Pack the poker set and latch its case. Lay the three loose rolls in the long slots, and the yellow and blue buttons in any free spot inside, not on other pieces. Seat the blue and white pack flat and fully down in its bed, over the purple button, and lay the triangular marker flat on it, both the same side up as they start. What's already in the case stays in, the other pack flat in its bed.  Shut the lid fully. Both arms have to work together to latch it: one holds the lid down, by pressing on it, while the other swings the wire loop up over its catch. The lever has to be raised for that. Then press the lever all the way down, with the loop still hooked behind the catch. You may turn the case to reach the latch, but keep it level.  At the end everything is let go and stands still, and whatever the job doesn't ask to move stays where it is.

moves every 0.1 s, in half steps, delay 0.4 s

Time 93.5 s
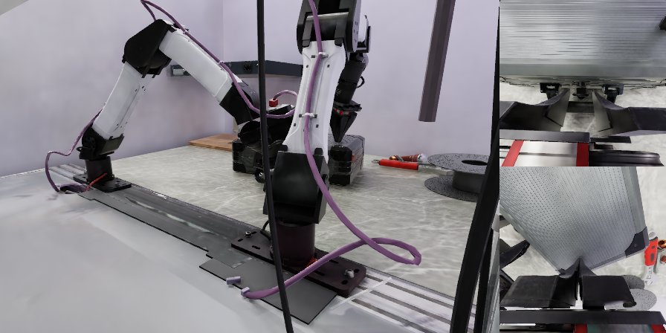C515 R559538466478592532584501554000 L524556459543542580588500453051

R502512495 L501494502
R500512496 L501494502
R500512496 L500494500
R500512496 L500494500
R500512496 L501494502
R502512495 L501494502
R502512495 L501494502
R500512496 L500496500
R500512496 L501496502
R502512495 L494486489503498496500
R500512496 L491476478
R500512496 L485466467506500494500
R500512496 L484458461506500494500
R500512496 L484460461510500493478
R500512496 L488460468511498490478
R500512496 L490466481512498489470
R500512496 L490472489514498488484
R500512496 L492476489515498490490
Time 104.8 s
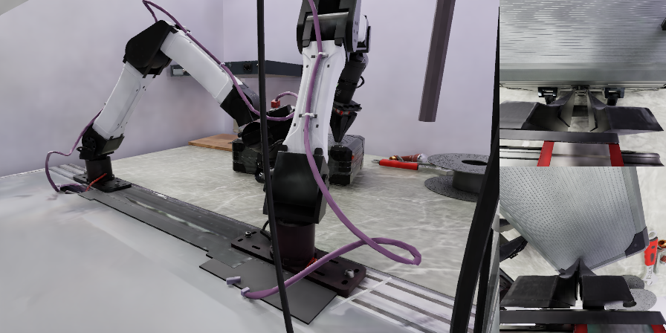C515 R559538466478592532584501554000 L525557461543542580588501452027

R502512495 L498498496
R500512496 L496496497499496498514
R502512495 L495494496499496498507
R500512496 L487490480494498501510
R502512495 L480484463488498507500
R502512495 L480480454484500508500
R500512496 L483478446481502508500
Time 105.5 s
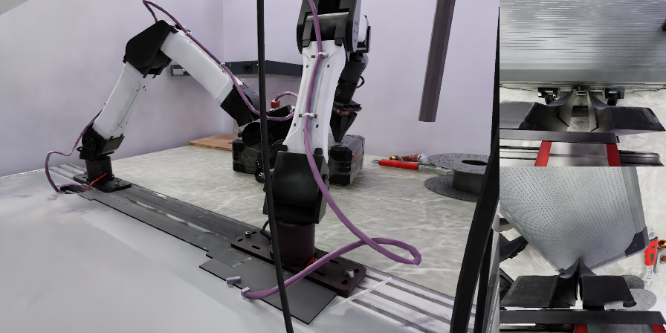C515 R559538466478592532584501554000 L525557461543542580588500453033

R500512496 L483490459482502509480
R500512496 L484498465484504508480
R502512495 L491500471486504507476
R502512495 L490502476487504509489
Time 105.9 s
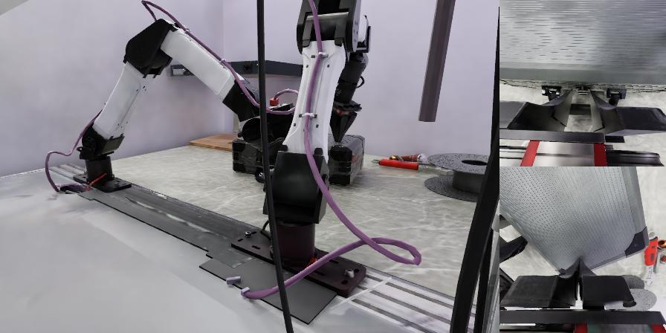C515 R559538466478592532584501554000 L524555460540546579590498456039

R502512495 L496502480488504507493
R500512496 L502504483489504506500
R500512496 L507504492490504503500
R502512495 L509506495493504504500
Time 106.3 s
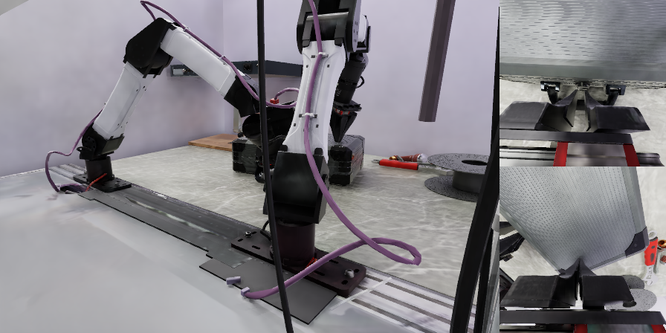C515 R559538466478592532584501554000 L523557459539551576590499455013

R502512495 L509506495493504504500
R502512495 L508508494495506503500
R502512495 L510508497
R502512495 L511508503
